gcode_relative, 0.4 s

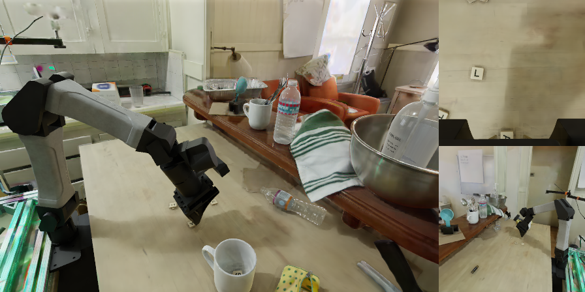R 312 -182 32, 45 -3 -89, -3 -100 2, 34. Camera 125 -590 488, 48 74 -47, 85 -53 3

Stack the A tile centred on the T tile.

G91 G1 X0.3 Y-0.4 Z-8.9 A0.2 B0.3 C0.1 S34.2
